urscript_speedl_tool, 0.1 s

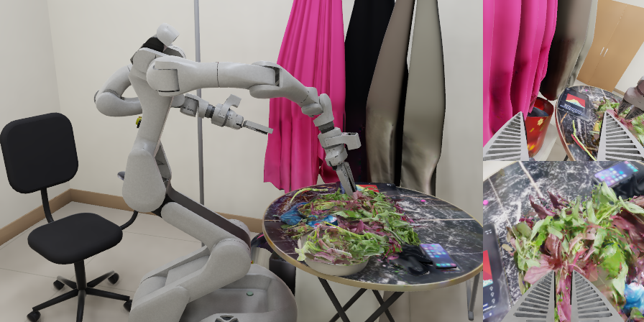R 403 756 1757, 37 91 -19, -46 0 -89, 25. L 109 623 2063, 94 34 0, 11 -32 -94, 118. Base. Camera 852, 0 34 94, 100 0 0

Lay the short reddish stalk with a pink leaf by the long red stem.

speedl(in_tool([-0.002, 0.007, 0.064, -0.01, 0.02, 0.05]), a=5) # right
rq_move(199) # right
speedl(in_tool([0.000, 0.000, 0.000, 0.00, 0.00, 0.00]), a=5) # left
rq_move(3) # left
set_base([0.000, 0.000, 0.00])
